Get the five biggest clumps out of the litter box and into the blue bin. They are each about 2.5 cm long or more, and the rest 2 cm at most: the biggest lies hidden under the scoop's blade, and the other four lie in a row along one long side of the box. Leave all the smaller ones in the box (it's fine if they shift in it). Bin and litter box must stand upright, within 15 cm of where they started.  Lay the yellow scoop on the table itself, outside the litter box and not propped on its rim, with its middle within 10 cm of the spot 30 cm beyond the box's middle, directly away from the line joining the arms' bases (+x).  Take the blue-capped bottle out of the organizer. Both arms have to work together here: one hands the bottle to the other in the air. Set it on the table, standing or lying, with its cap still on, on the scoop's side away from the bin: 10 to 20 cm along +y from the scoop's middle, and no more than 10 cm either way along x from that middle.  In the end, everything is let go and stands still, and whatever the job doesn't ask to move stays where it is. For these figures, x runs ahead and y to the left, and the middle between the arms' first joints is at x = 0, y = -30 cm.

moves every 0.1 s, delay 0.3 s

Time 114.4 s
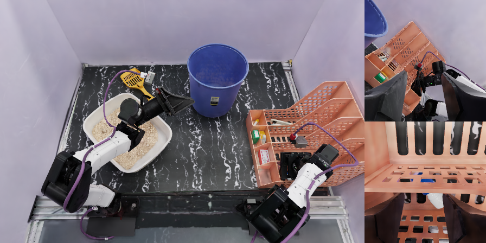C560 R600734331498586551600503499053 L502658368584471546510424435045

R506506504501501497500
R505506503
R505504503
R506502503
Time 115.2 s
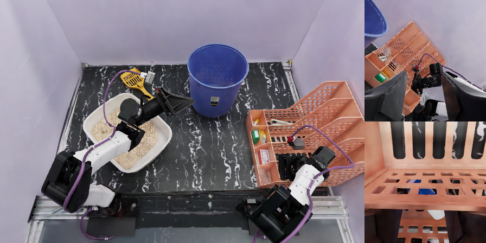C560 R600738331498586551600503500053 L502658368584471546510424435045

R503502500
R503500500
R503500500
R502500500
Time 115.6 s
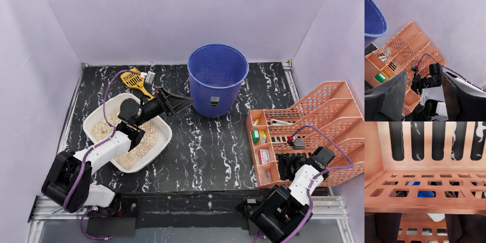C560 R601739332499586552600502499053 L502658368584471546510424435045

hold
hold
hold
hold
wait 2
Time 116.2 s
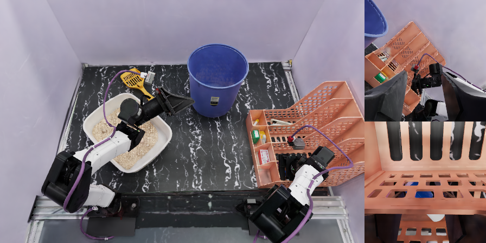C560 R601739332500586551600501499053 L502658368584471546510424435045

hold
hold
hold
hold
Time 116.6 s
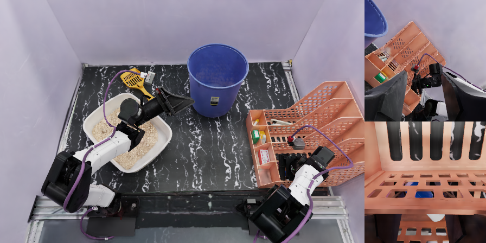C560 R601739332500586551600501499053 L502658368584471546510424435045

R501499500500500500460
R501499500500500500460
R501499500500500500460
R500499500500500501475
R500499500500500501475
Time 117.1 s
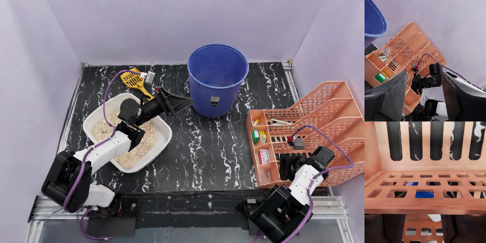C560 R601739332500586551600501499034 L502658368584471546510424435045

R500499500500500500475
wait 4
R496495496498500503490
R491492492496500505490
R490486491496500505490
R489480491496500505490
R490473492498499504490
R492468495500499502490
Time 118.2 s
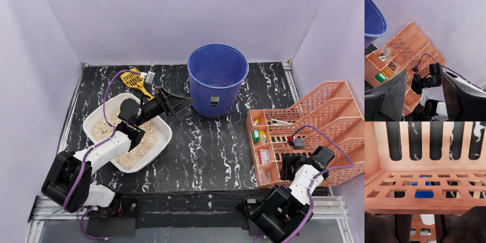C560 R601739331499586551600501499026 L502658368584471546510424435045

R491465496502499502490
R488465494502499504490
R489458495504500503490
R490451498506500502490
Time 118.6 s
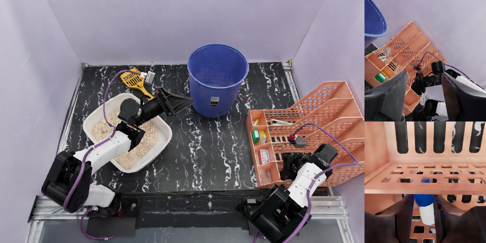C560 R600733330498587549600503498026 L502658368584471546510424435045

R498434516516508501490
R504424530525516502490
R495422546533517506490
R484425557537514510490
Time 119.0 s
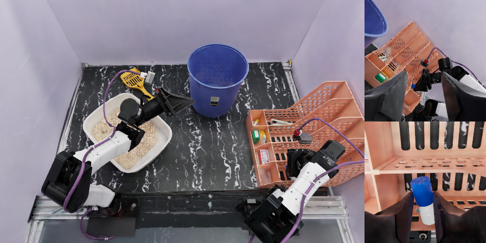C560 R601722330502585552600500497026 L502658368584471546510424435045

R465429565540505515490
R452428570542498518490
R440426565541491523490
R432426560540486526490
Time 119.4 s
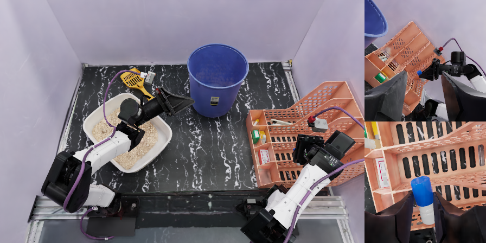C560 R601703342511569571599502483026 L502658368584471546510424435045

R430429551535483530490
R429431544532481532490
R428434533527478533490
R426439525524474533490
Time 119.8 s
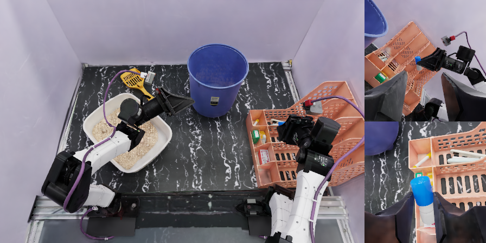C560 R583686361492541591597523498026 L502658368584471546510424435045

R429442518520472533490
R433441514518472532490
R434442506514470531490
R431444499512467530490
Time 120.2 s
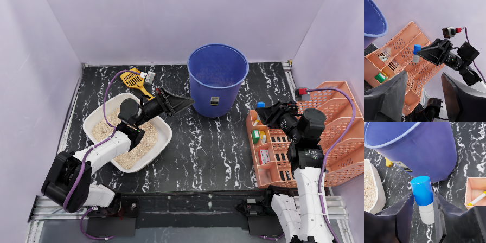C560 R561672372464515592584549525026 L502658368584471546510424435045

R432449490509465527490
R436452485507464525490
R448457486506468522490
R457459490505472519490
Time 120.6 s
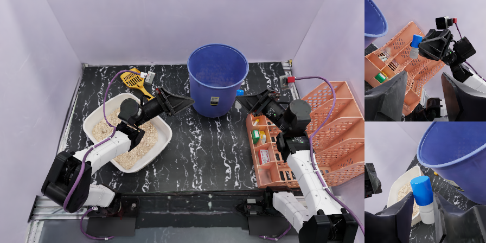C560 R541663377439495579556568547026 L502658368584471546510424435045

R466463494505477516490
R470464495505480513490
R476470495505485509490
R480477496505488506490
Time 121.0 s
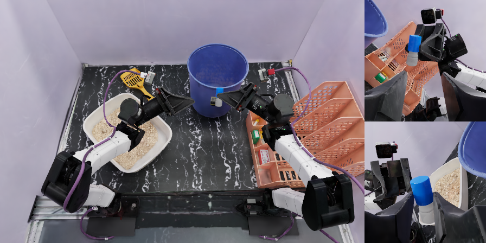C560 R524660377422485560526580555026 L502658368584471546510424435045

R488479495505492504490
R493480495506495503490
R497480494506497502490
R498479494507497501490
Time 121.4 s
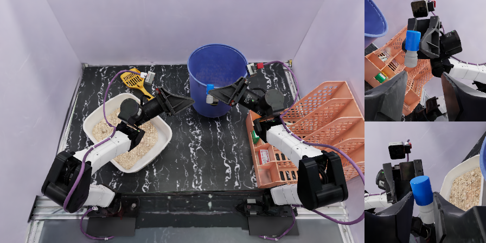C560 R517658378416479550512583555026 L502658368584471546510424435045

R498481494507497501490
R499481495506498501490
R499484495505498501490
R500490496503499500490
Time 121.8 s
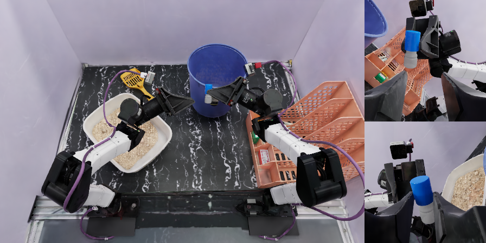C560 R516657378415478548510583556026 L502658368584471546510424435045

R500495497
R500497497
R500498498
R500498498
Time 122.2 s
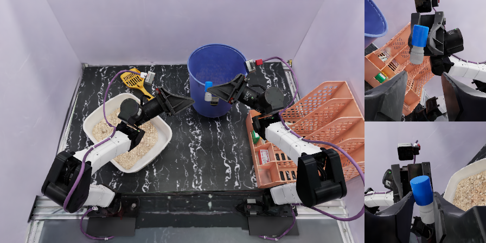C560 R516653378415475546509580559026 L502658368584471546510424435045

hold
hold
R500502502
R500503502
